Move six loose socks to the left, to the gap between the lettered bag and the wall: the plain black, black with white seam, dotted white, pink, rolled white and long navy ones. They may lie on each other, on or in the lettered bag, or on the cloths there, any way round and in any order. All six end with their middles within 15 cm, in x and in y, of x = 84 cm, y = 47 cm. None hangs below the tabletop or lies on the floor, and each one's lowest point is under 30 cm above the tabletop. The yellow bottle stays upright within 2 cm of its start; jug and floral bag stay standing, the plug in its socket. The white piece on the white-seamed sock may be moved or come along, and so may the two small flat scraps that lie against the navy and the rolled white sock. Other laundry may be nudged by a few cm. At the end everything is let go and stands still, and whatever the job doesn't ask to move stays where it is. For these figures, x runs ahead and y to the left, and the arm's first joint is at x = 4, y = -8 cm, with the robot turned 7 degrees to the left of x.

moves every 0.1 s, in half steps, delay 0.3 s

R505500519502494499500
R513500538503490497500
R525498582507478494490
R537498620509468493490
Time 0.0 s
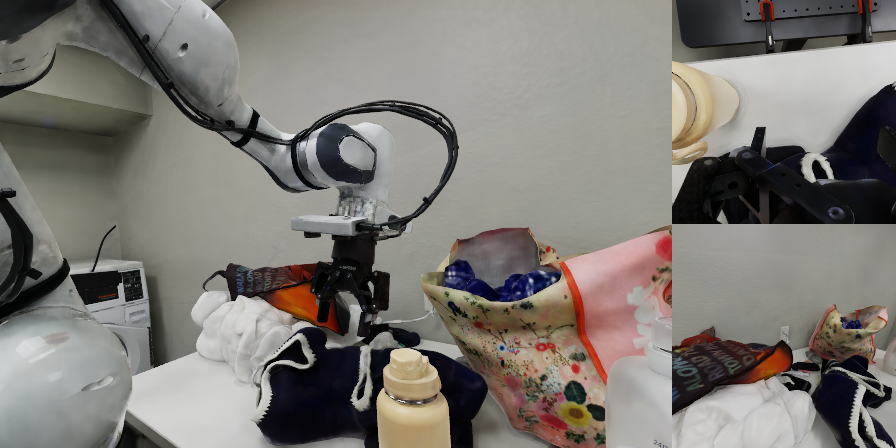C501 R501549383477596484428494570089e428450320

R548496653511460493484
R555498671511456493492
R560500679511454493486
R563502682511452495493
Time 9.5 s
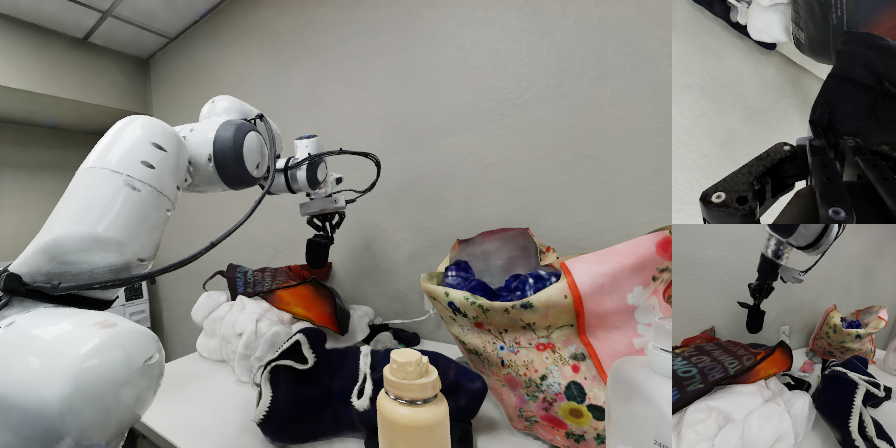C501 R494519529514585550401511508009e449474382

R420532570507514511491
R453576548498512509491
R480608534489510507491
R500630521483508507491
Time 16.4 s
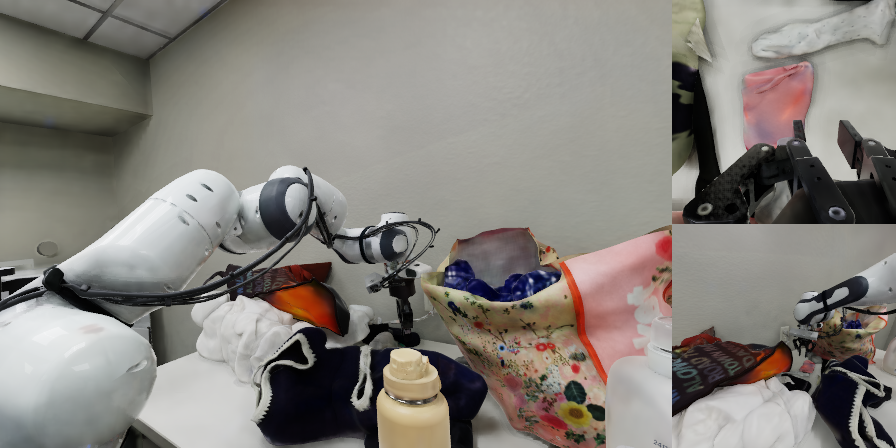C501 R547590482504600500505500600034e470499391

R490472492500508508500
R491474490500508508500
R493478491500508506500
R495482491499504504500
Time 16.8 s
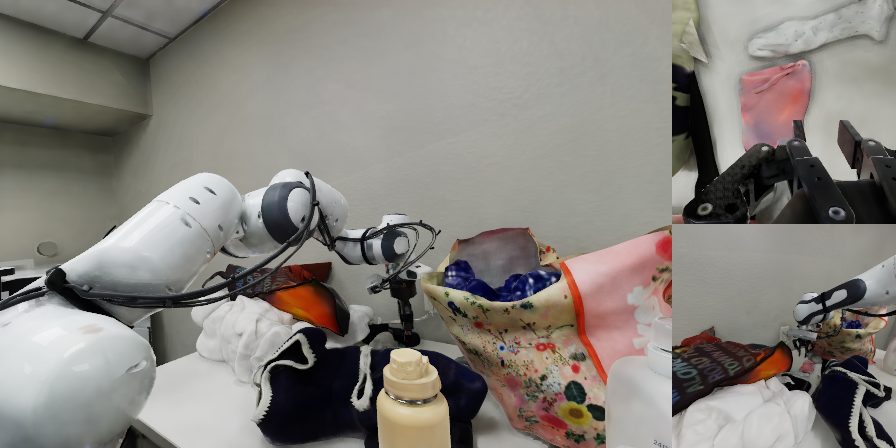C501 R548590483503600500507500600034e470500391

R494488493
R495492495
R495496497
R496500499
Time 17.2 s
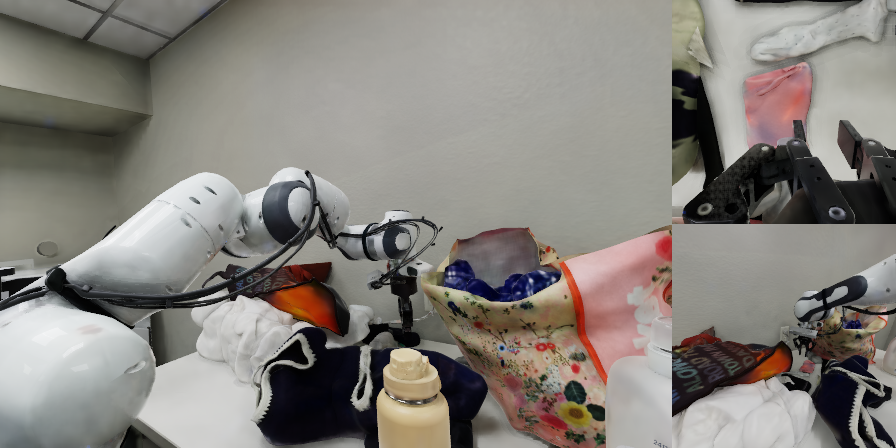C501 R547588482501600500510500599034e471500391

R496502499
R496502499
R496502499
R496502499
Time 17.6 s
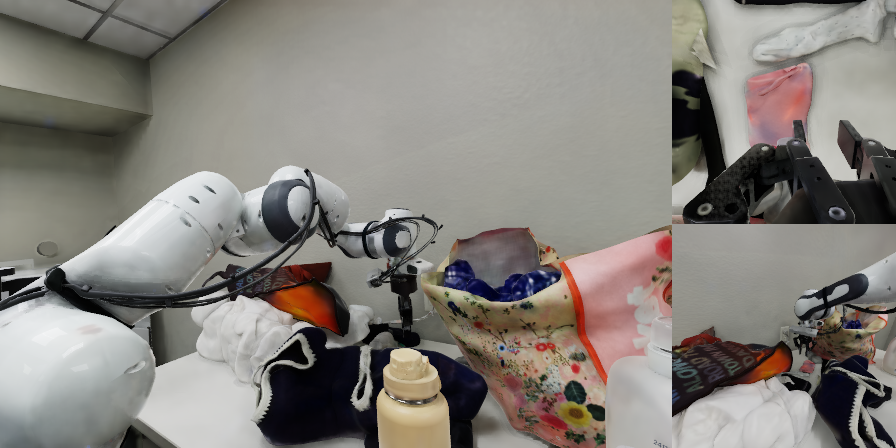C501 R547587482500600500510500599034e471500391

R496502499
hold
hold
hold
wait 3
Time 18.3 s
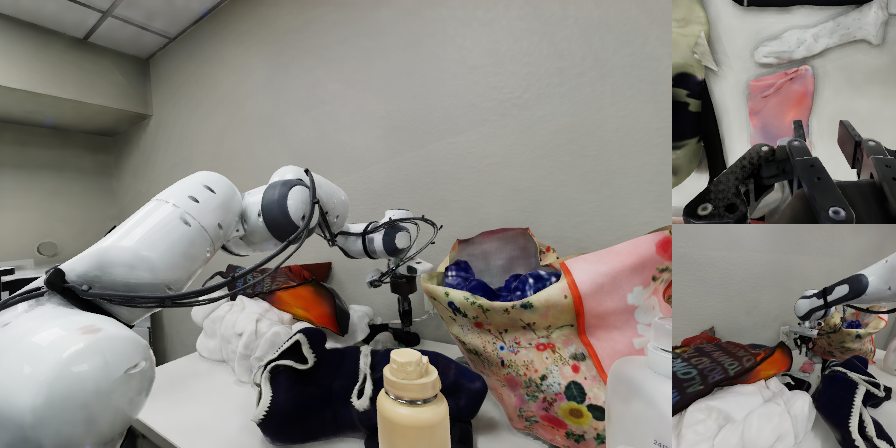C501 R547587481500600499510501599034e471500391

R504502501
R504502501
R501522502
R499542504
R495576505
R494602508
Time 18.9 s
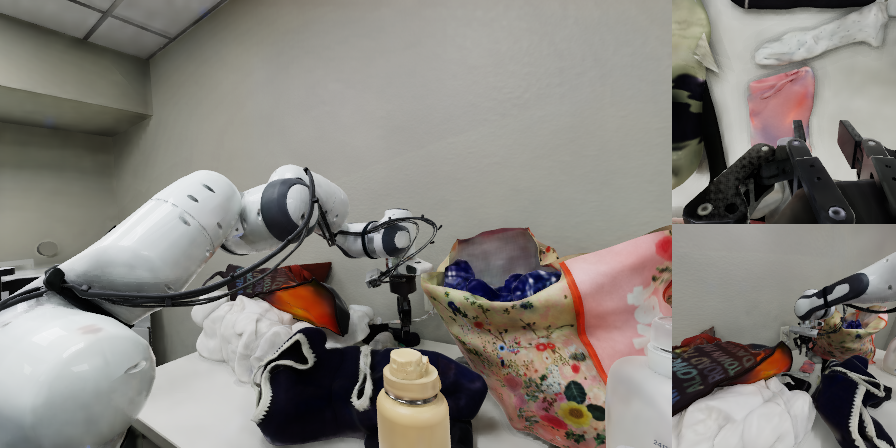C501 R546587481500600499510501599034e470499391

R498604509
R502596508
R505572509
R507552511
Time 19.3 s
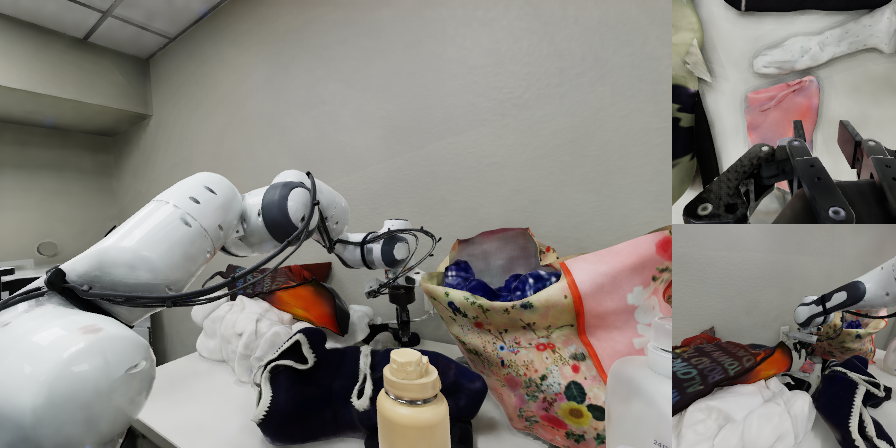C501 R545594481500600499510501599034e470500391

R507528511502502499466
R507516511502502499466
R508510512502502499469
R507512511502502499478
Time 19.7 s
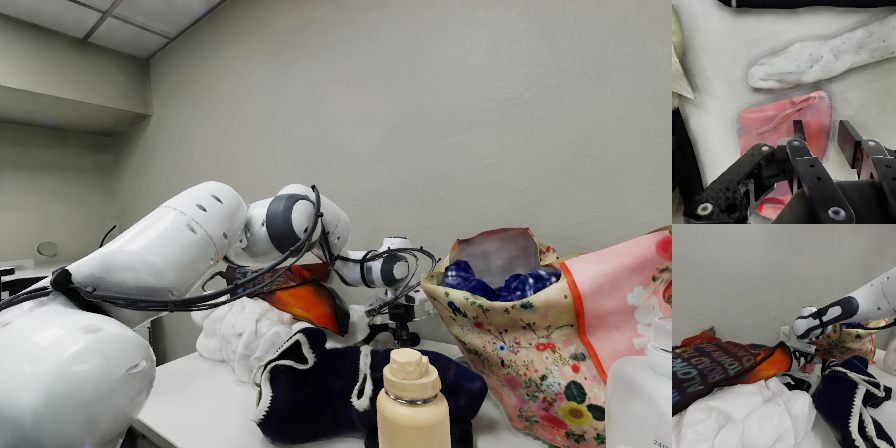C501 R544607481500600499510501600034e471505393

R507512509502502499489
R507512509502502499491
R507512509502500499491
R507510509502500499491
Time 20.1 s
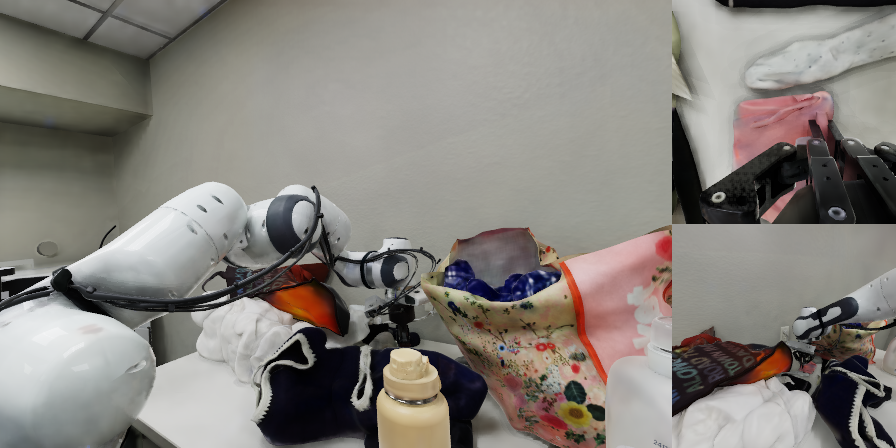C501 R544607481500600499510501599009e471505393

R506510507
R507510504
R506510500
R506510498
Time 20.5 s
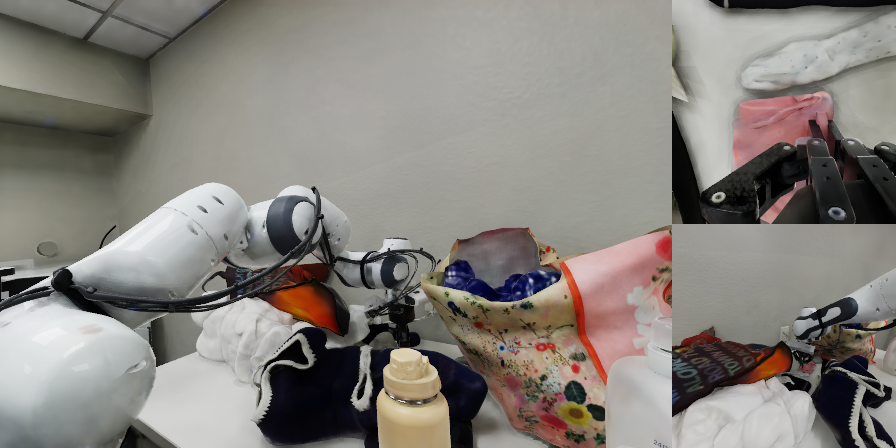C501 R544607482500600499510501599009e471506393

R503510497
R503508497
R503508495
R503508495
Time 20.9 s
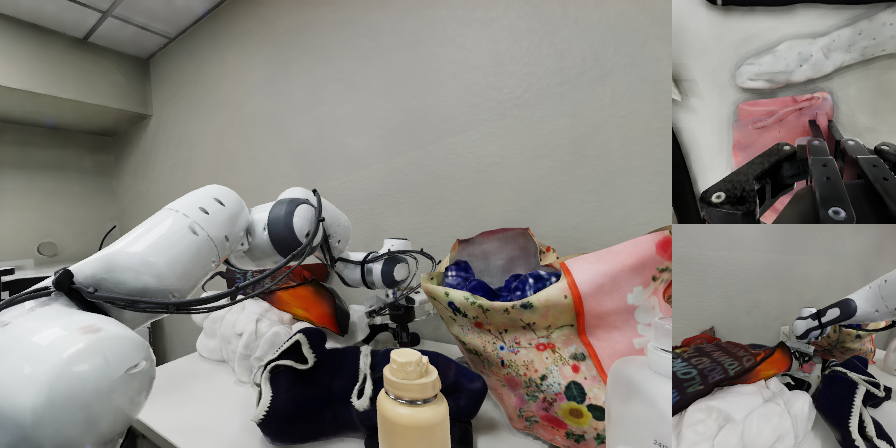C501 R545607483500600500511500599009e471507393

R503508495
R503508495
R503508495
R503508495
R503508495
R503508495
R503508495
R503508495
R503508495
R503486495
R501466496
R501420496500496500491
R498374494499492498491
R492328494500476494491
R483298490502462491491
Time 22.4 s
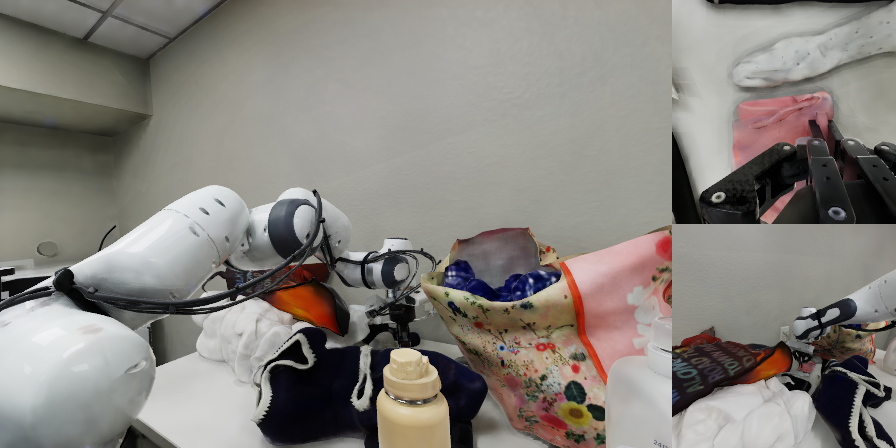C501 R545607483501600501511499599009e471506393

R475286486503452487491
R468290480504446484491
R460300476502442485491
R457308472502440483491
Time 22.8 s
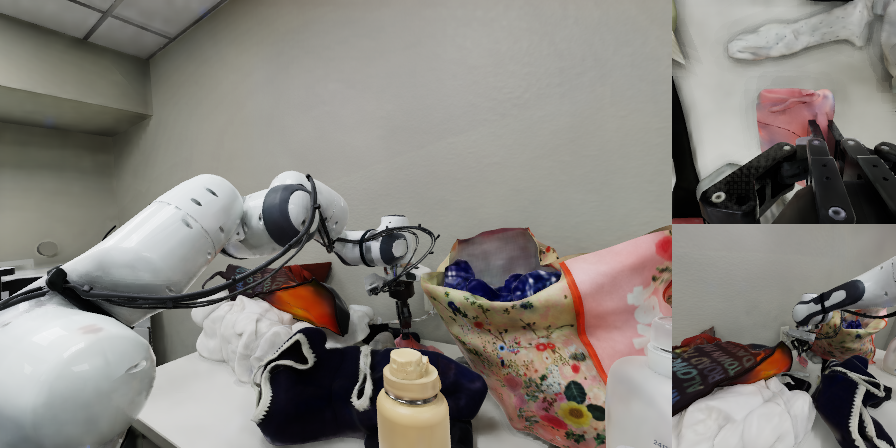C501 R547587488505600506501494600009e470499391

R447316479503438482491
R439320488505436480491
R417336506507434479491
R401350523508432477491
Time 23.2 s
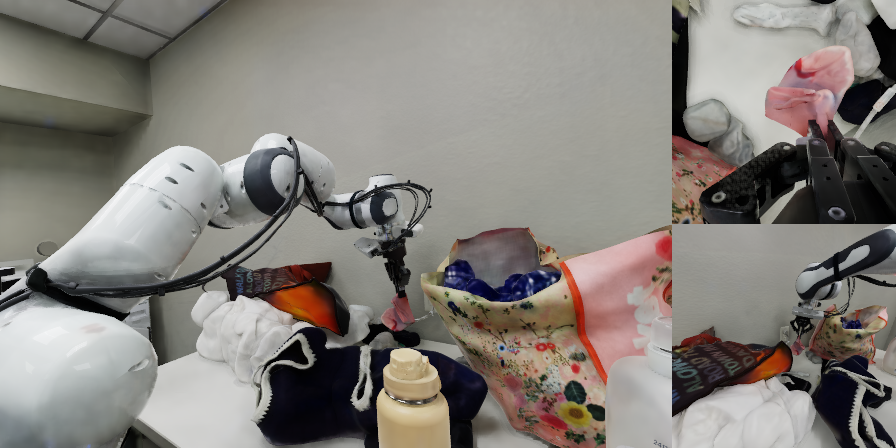C501 R546561491512598513477490597009e466487386

R380382546508434477491
R367408559510438475491
R359442570510444476491
R357466575508448477491
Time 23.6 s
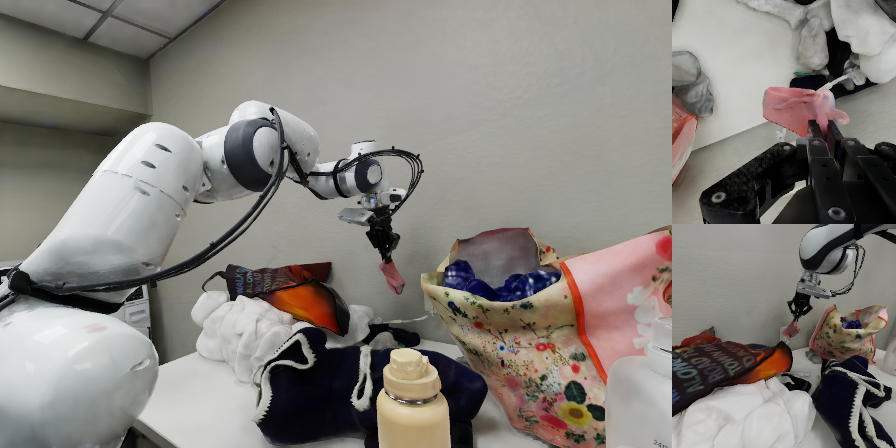C501 R536534497516595526445487582009e459476380

R357480577508450477491
R360486578508452477491
R362486579509454479491
R366488585511456478491
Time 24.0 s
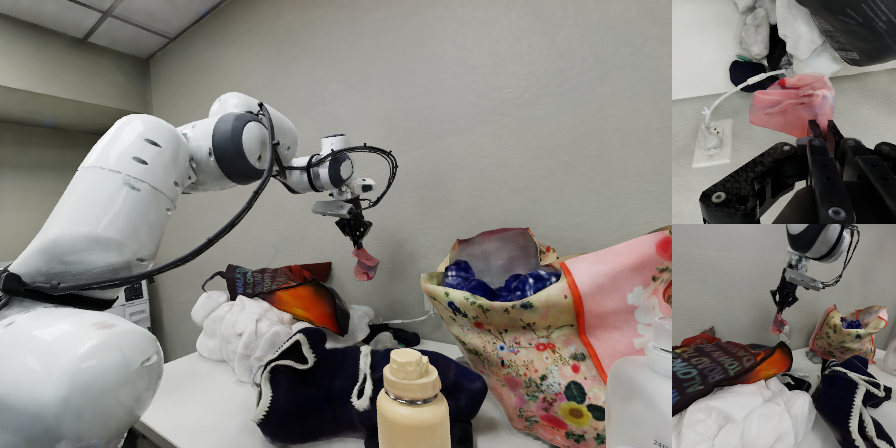C501 R516525513516591538424487564009e453473380

R369488590510456476491
R370486594512456476491
R382494591509458479491
R393504587507462479491
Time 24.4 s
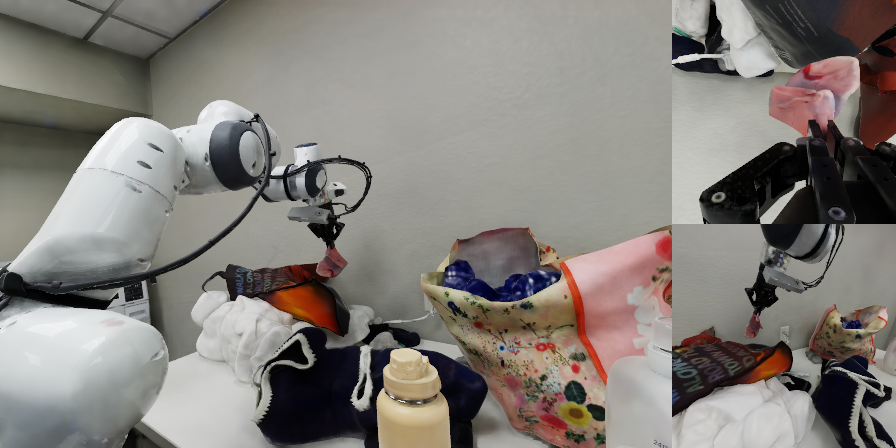C501 R496525526514588546413489548009e448474382

R422532571502468483491
R442556562496474487491
R468592542489482489491
R485616529481486493491
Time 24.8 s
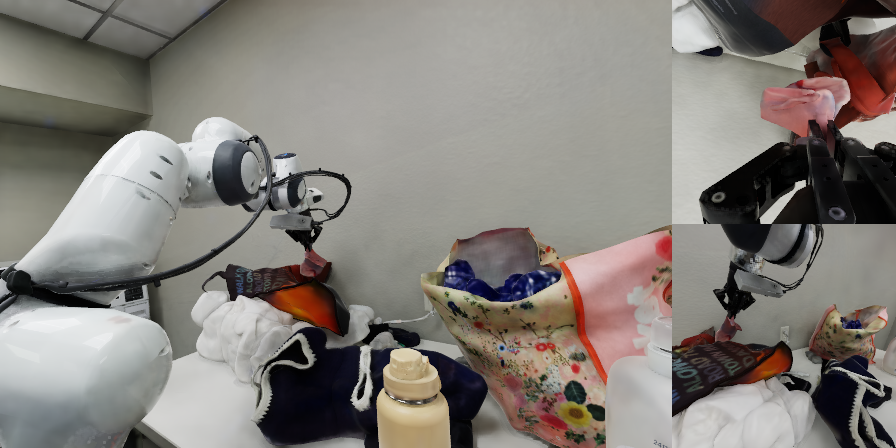C501 R475528541510584553404493528009e444480389

R494616516479490493491
R499602511482492495491
R498580507484492494491
R494568502486492495491
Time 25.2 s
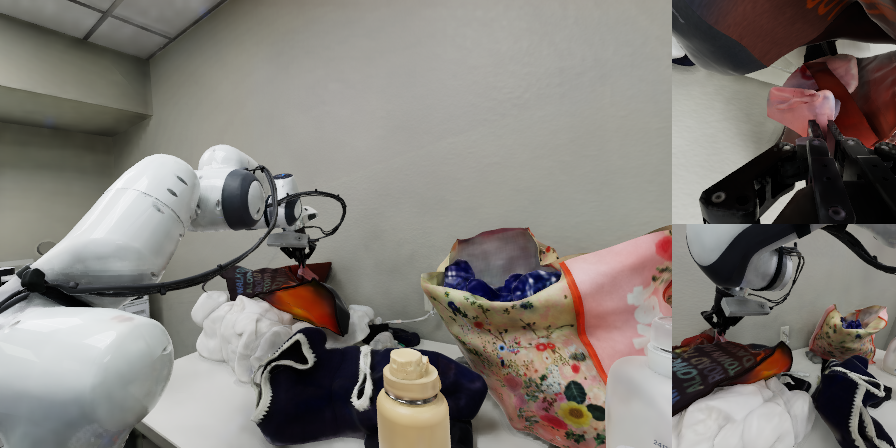C501 R469545547507587549403496523009e444491397

R492552500490492494491
R491540498492492494491
R491518496494490493491
R489498499496490493491
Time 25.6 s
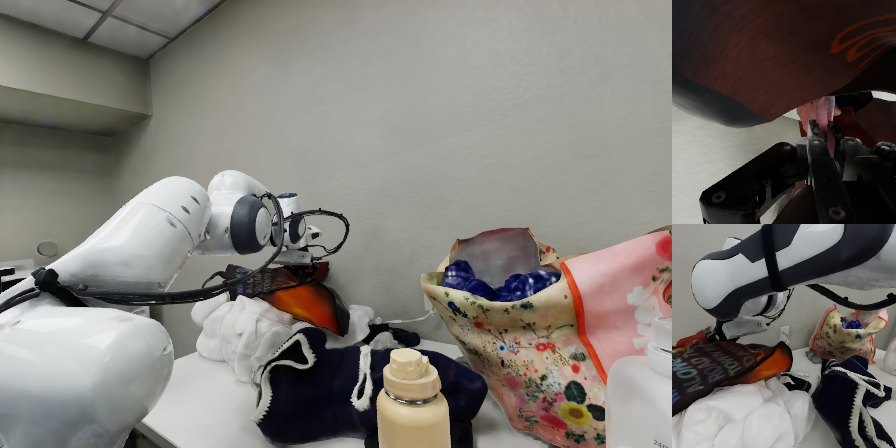C501 R470562548507590543403496523009e445501402

R489484499498492492520
R489482497498492492520
R489482497496492493519
R491482496496492493510
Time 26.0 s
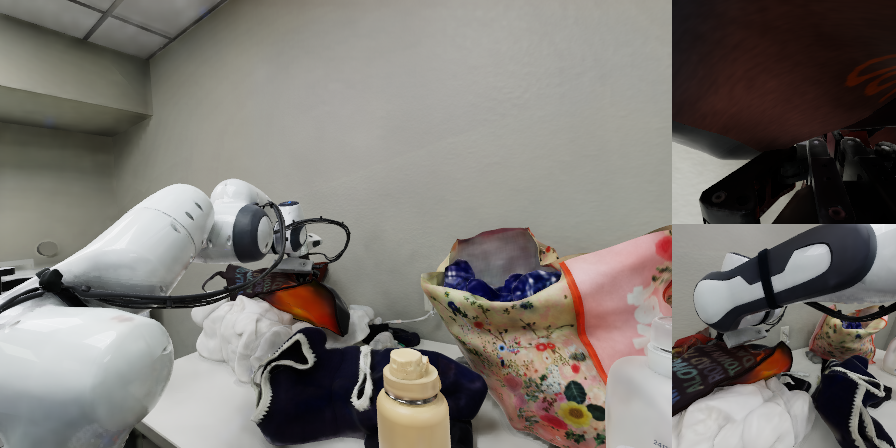C501 R470567548506591542403496523009e445504403

R493484496496494495500
R496488495497496497500
R501492496
R503496495
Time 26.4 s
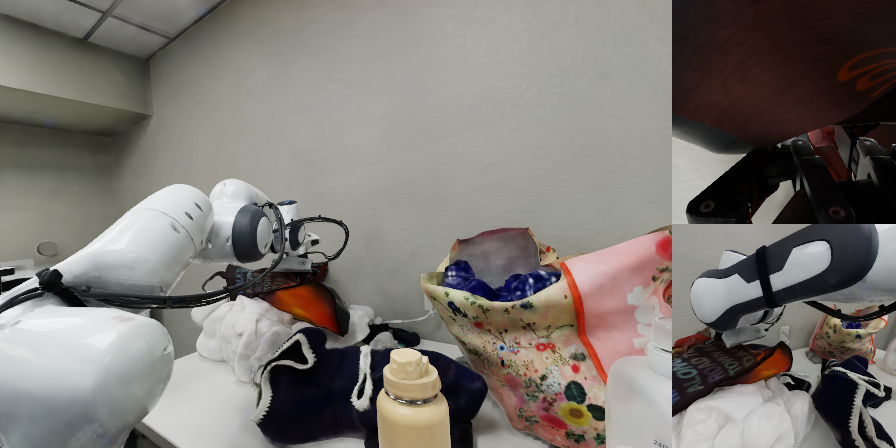C501 R469566549507591541402498520029e445505403

R503498495
R503500497
hold
hold
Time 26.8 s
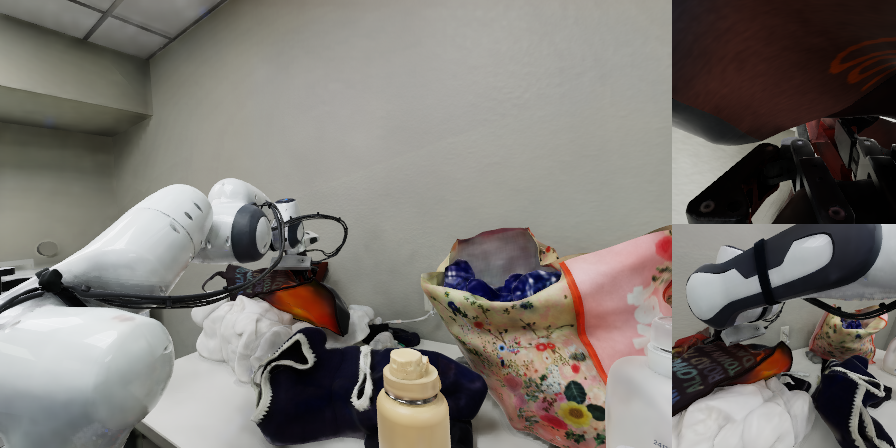C501 R469565548507591541402500519029e444505403

hold
hold
hold
hold
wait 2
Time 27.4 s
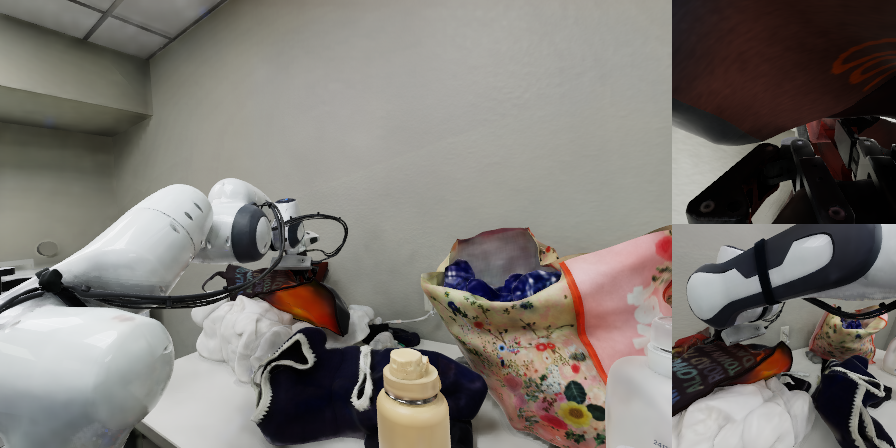C501 R469565548507591540402500519029e444505403

hold
R497476497502500499500
R496454495506500498500
R497406488510500497500
R495368481514500498500
R512360459512498497500
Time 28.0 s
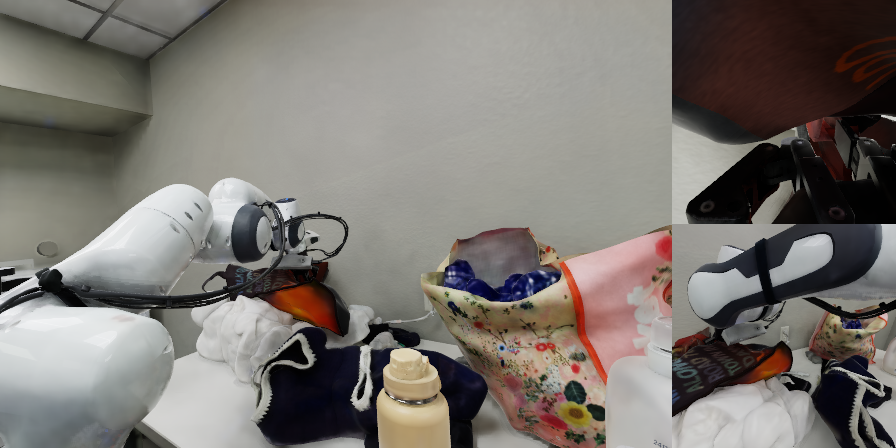C501 R469565548508591540402500519029e444504403

R527370439506498498500
R561416406496494499500
R587458381486492502500
R605492361476490504506
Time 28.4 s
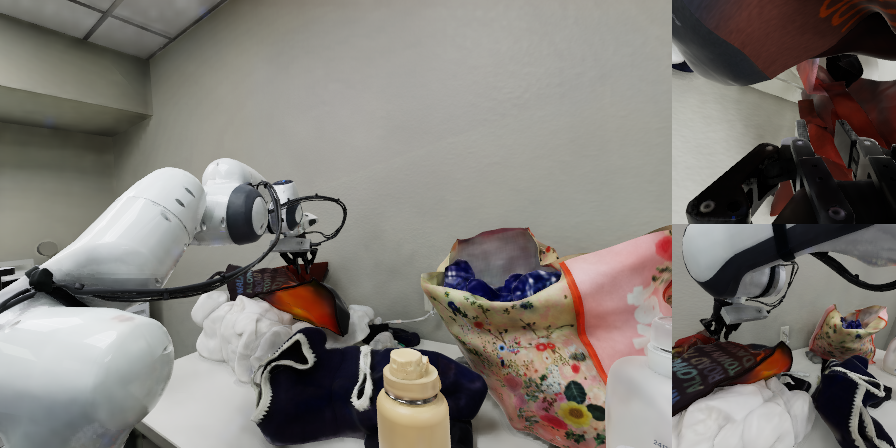C501 R470546547509588546402500519029e444494399

R611508353472490506506
R609510352472488506507
R605508355472488506500
R602506360472488506505
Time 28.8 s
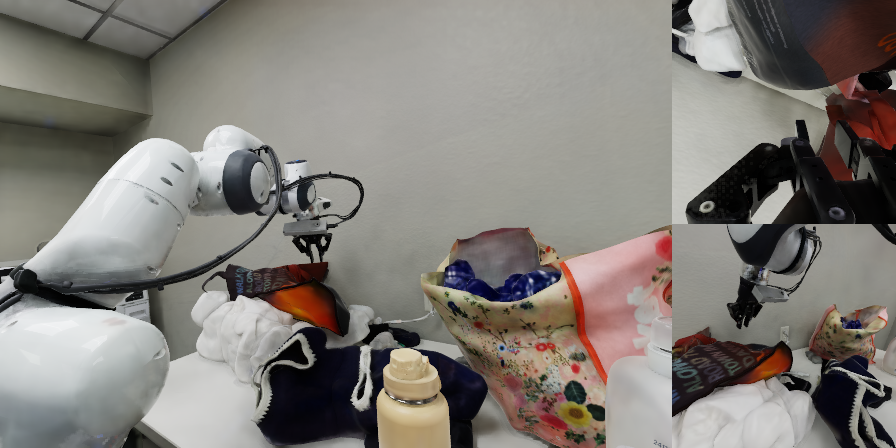C501 R486537532510591540401504516032e449482389

R601504362474488505500
R602512366474488505505
R605522369474488505500
R599554377472488506500
